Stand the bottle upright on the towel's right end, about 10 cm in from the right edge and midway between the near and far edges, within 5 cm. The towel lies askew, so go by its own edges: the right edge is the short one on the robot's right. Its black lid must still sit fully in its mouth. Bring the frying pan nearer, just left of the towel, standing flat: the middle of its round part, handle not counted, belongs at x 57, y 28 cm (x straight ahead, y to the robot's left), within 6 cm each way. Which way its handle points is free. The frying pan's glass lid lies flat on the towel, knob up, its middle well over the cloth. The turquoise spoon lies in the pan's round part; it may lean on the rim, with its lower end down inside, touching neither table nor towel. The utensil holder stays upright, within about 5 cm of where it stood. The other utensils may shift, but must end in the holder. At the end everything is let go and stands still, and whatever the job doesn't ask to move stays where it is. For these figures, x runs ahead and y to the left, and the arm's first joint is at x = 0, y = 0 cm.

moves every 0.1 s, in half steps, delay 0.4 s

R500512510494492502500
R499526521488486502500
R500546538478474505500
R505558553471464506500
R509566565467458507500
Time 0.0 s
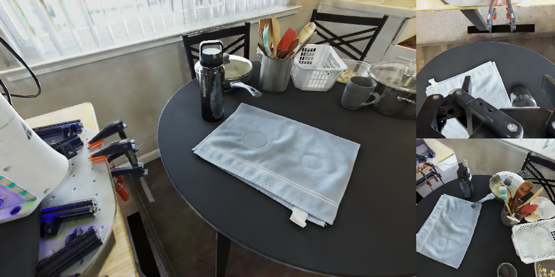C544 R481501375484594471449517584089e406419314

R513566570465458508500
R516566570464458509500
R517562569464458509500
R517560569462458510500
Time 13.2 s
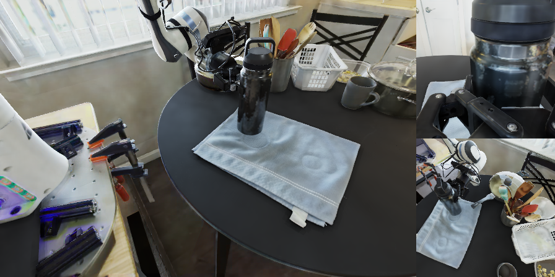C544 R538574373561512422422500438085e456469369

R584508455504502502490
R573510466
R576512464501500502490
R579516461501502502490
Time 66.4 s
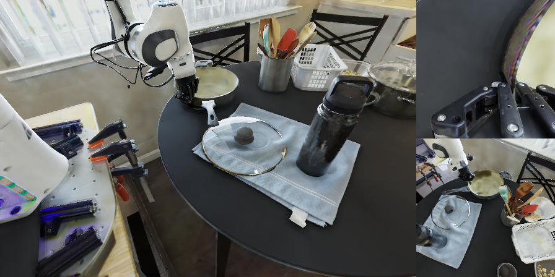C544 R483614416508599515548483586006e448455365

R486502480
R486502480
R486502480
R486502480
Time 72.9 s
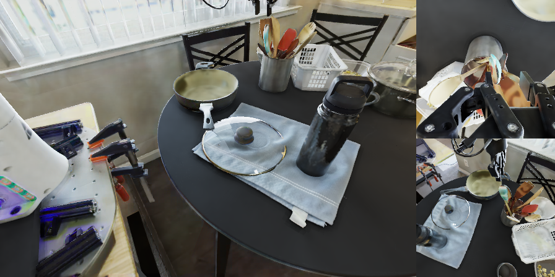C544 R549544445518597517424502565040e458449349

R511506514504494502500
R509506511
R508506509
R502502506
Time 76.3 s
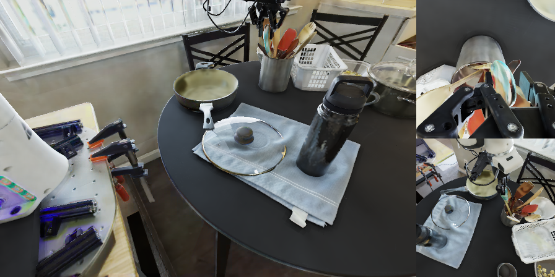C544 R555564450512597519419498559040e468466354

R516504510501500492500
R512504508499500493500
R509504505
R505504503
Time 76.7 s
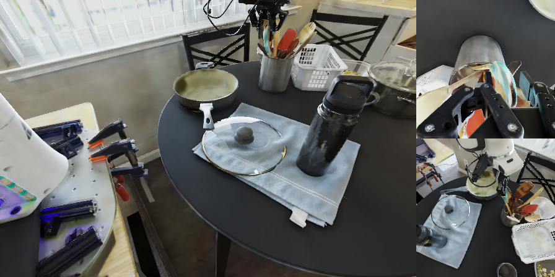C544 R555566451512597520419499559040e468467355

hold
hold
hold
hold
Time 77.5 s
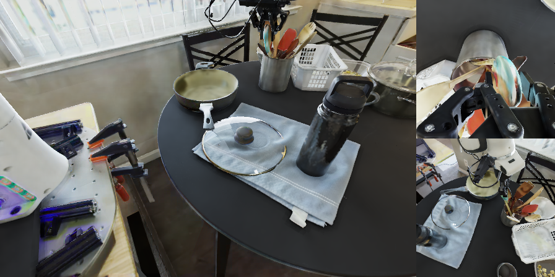C544 R557566452516597519419501558040e468469356

R497498500500500500460
R497498500500500500463
R497498500500498500473
R499498498500498500482
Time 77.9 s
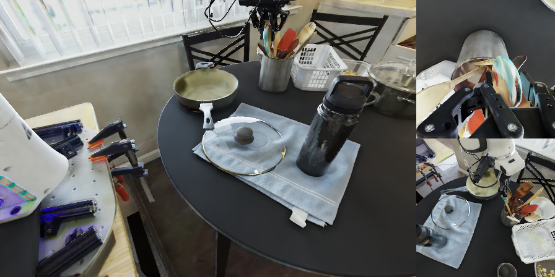C544 R557566452516597519419501559038e468469356

R497500497500500500489
R499500496500500500489
R499500496500500500489
hold
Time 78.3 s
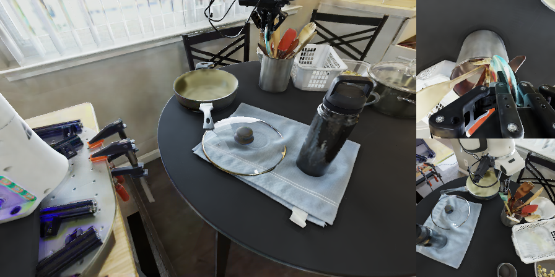C544 R557566452516597519419501559011e468469356

hold
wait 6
R496494495
R493490495
R484470490
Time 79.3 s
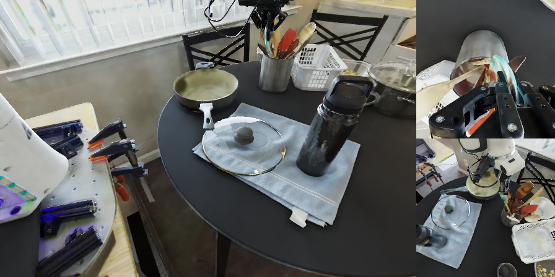C544 R557566452516597519419501559011e468469356

R475452485
R461430480
R451414478
R432390473
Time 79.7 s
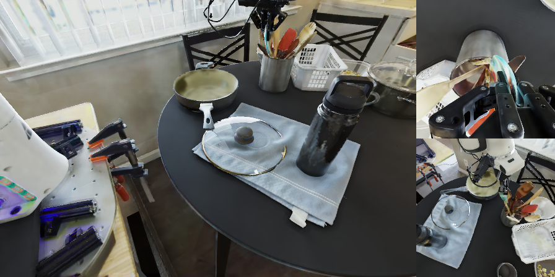C544 R557566452516597520419502559011e467467355

R417372467
R406358461
R398352454499500506490
R417392462499500508490
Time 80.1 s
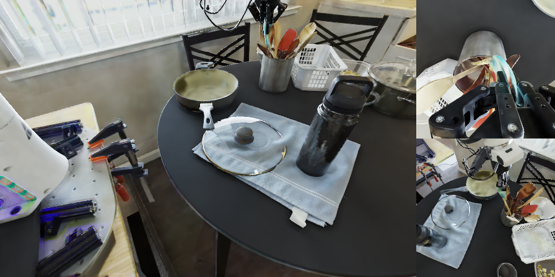C544 R553556449517597519419503559011e464458352

R414394461499500508490
R413392463499502508490
R430420474499500508490
R447444486501500507490
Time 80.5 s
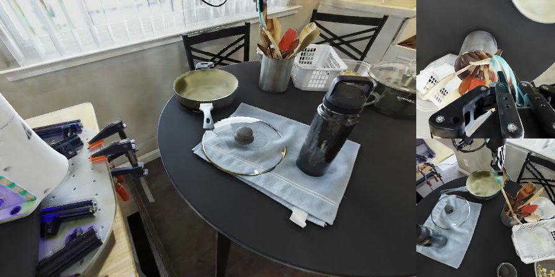C544 R543536445519596520419504558011e455444345

R465472495502500509490
R476492502502500509490
R482496507502500509490
R483494511502500509490
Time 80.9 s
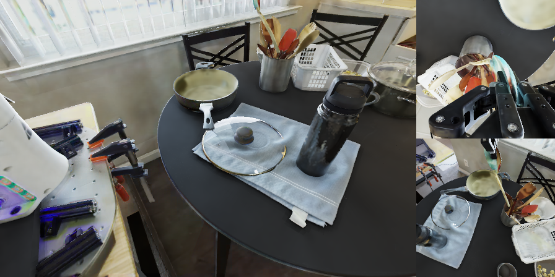C544 R536525440519596519419505558011e447435340

R487490513504500507490
R493488511
R501488507
R504492505
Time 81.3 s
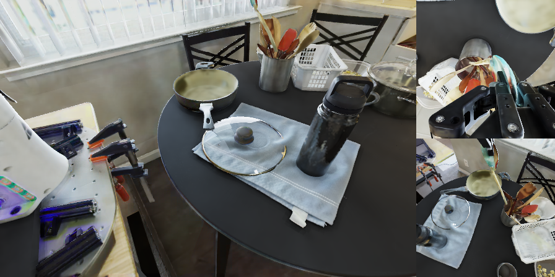C544 R533524439517597519419503559011e445433339

R504496502
hold
R501502502
R501504502
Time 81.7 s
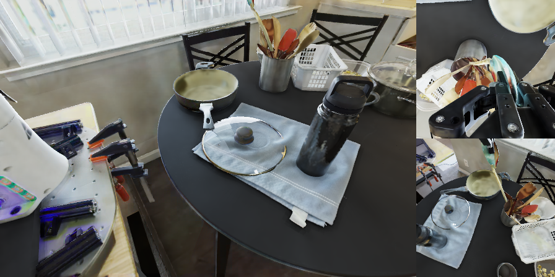C544 R532523440515597520420501559011e445433339

R501504502
R501504502
R501504502
R501504502
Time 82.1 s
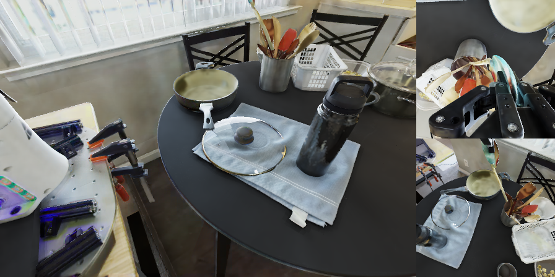C544 R532522440515597520419501559011e445433339

R501504502
R501504502
R501502502
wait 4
R479508506501504494490
R455518508498508488490
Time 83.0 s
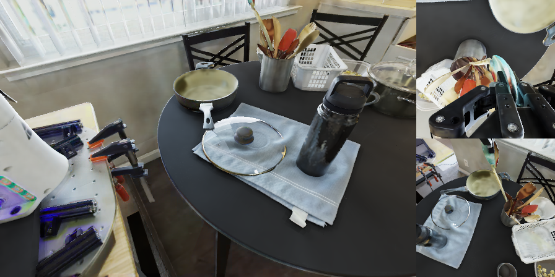C544 R532523440515597520419501559011e445433339

R429528511499514483490
R410532506498518478490
R401530498497520474490
R428514484496516480490
R430512480498516478490
R431512479499518477490
R421518482500520474490
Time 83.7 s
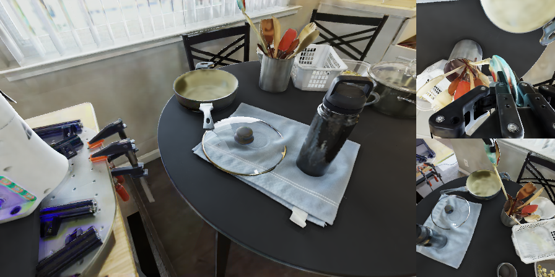C544 R522529445521596518422505563011e441432340

R435512483501516479490
R429512486502516480490
R429512486502518477490
R420518488501518476490
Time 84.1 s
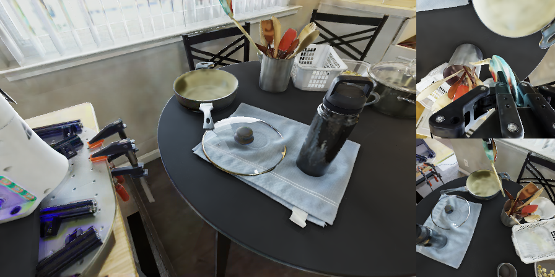C544 R513532446529594515427512567011e436430340

R436512488502514480490
R431512489502514480490
R432512486501516479490
R423516485501518476490
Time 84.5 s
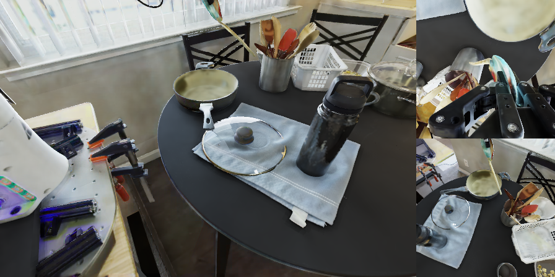C544 R501536447539591512434519572011e431429341

R438510484500514482490
R435512486502516480490
R436514488501516479490
R426522491501518476490
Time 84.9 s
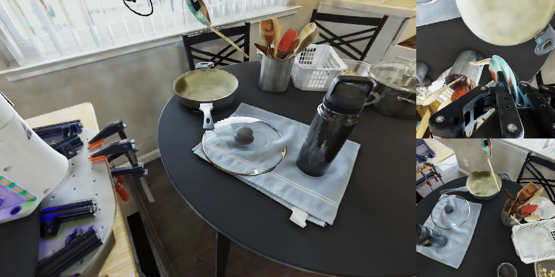C544 R490540449547588509440524576011e428428343

R442518493502514480490
R443534497500512482490
R452546498500512482490
R449560500501512479490
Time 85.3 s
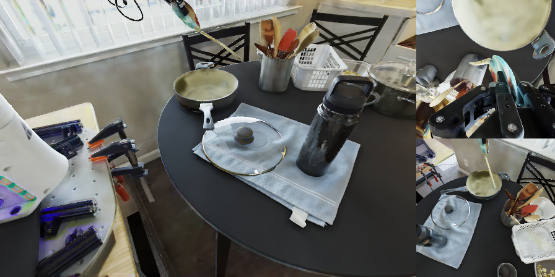C544 R480543449554584505448529580011e425429345

R457576504503510482490
R468586508503508485490
R480592511503508487490
R496564511504506489490
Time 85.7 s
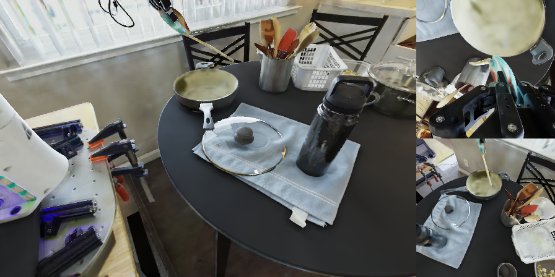C544 R470549448559580500455533583011e423431349

R504566512502504490490
R512570511504502492490
R513582510504500492490
R510564510504500492490
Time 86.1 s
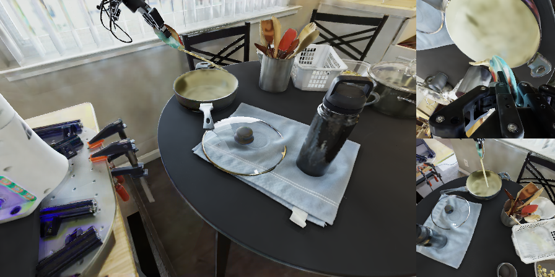C544 R465562448562578498459535584011e424436357

R509570511505498493490
R506576513506498495490
R507586515506496495490
R506568513507496496490
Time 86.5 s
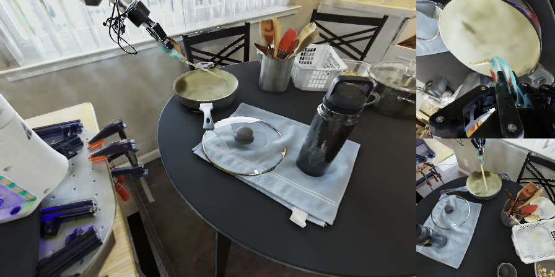C544 R466573448563577496461537584011e426441363

R495564504507498496490
R487554497507498496490
R481548492506496495490
R483536495507496496490
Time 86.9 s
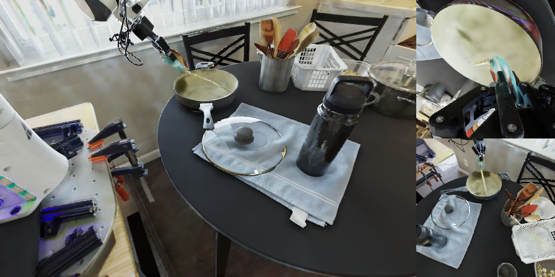C544 R467584447564577496461537584011e428447368

R482536491506496498490
R481536487504498499490
R480538482
R480538482
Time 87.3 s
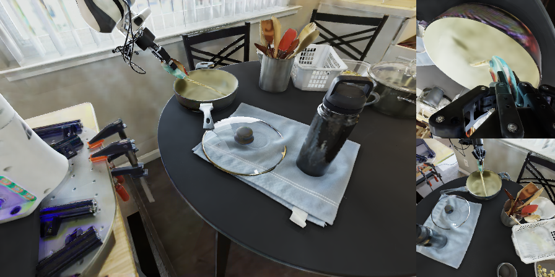C544 R466590447565576496462537585011e428451371

R482538481
R482536481504496502490
R482536481504496502490
R483532483506496501490
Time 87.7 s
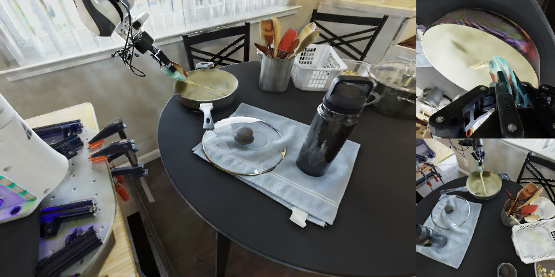C544 R465592446566575496462537585011e427452372

R486528486507496502490
R487522487505496503490
R488520489505498503490
R488518492505498503490
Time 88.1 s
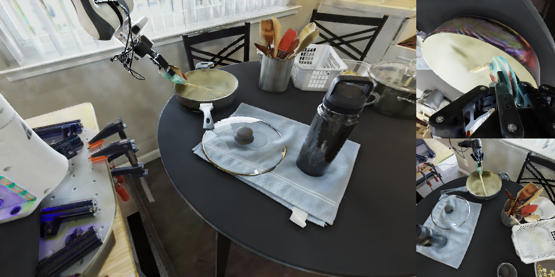C544 R464595444566575496462538585011e427453373

R488518492505498503490
R488518492505496503490
R489516493
R491512495
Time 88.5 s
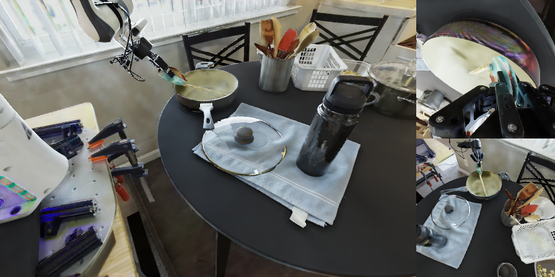C544 R464596444566575496462538585011e427453374

R494506499
R494502502
R493500501
R493500501
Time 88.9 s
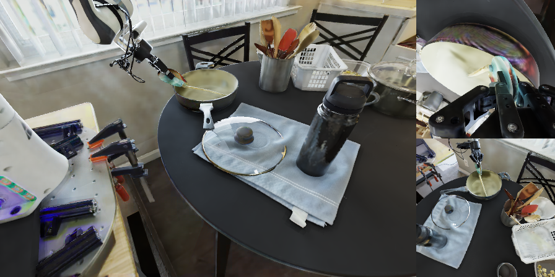C544 R463598442566575498461536585011e427453374

R493500501
R493500501
R493500501
R493500501
R493500501
R493500501
R493500501500500500540
R493500501500500500540
R493500501500500500540
R504492499499502496540
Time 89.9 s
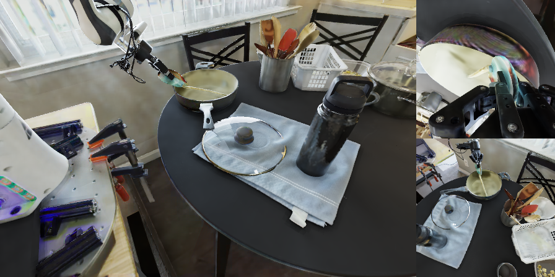C544 R463598442566575499461536585011e427453374

R511488501499502496532
R513486503499502496523
R513486503499502496514
R511486501499502496505
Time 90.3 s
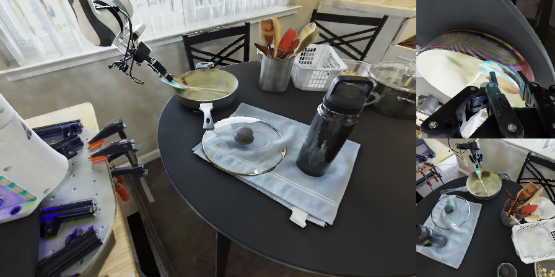C544 R461600442564577499460534585039e427454374

R507488502
R503492500
R500494500
hold
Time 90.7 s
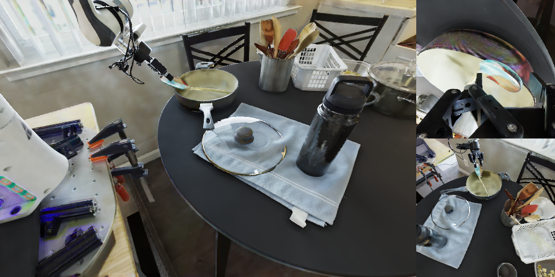C544 R462599443565576499461535585062e427454374

hold
R496500498
R496500498
R485480497
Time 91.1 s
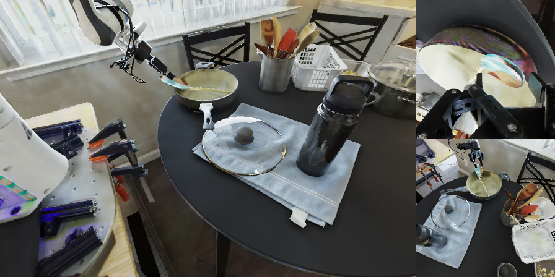C544 R463598443566575499461535585062e427453374

R475460497
R456424497
R445396493
R447370489
R456358484
